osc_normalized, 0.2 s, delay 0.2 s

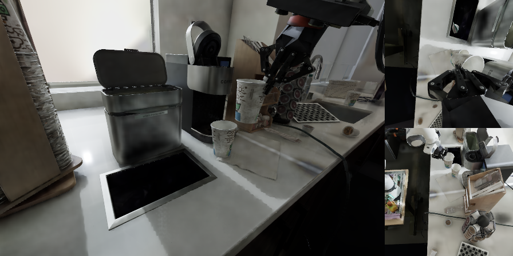R 496 90 254, 30 7 -95, 94 17 31, 7. Camera 277 484 320, 73 -54 -42, -57 -82 5

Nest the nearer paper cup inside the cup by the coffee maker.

[0.067, 0.031, -0.012, 0.001, -0.001, -0.047, 0.85]
